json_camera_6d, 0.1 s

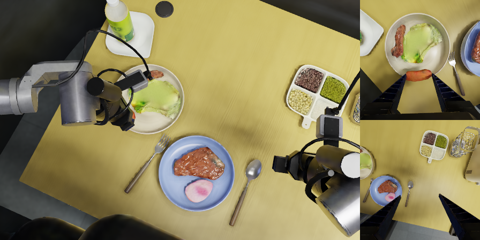R 273 93 773, 4 -9 99, 99 14 -3, 102. L -148 -30 960, 23 6 97, 54 82 -18, 71. Camera 1008, 0 -21 -98
{"right": {"position": [0.273, 0.093, 0.773], "rotation": [0.139, -0.986, -0.096, 0.989, 0.142, -0.029], "gripper": 0.102}, "left": {"position": [-0.148, -0.030, 0.960], "rotation": [0.809, -0.567, -0.156, 0.542, 0.822, -0.175], "gripper": 0.071}}

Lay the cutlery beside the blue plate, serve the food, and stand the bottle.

{"right": {"position": [0.273, 0.093, 0.773], "rotation": [0.139, -0.986, -0.095, 0.989, 0.142, -0.030], "gripper": 0.103}, "left": {"position": [-0.112, 0.008, 0.950], "rotation": [0.799, -0.582, -0.152, 0.558, 0.811, -0.172], "gripper": 0.031}}
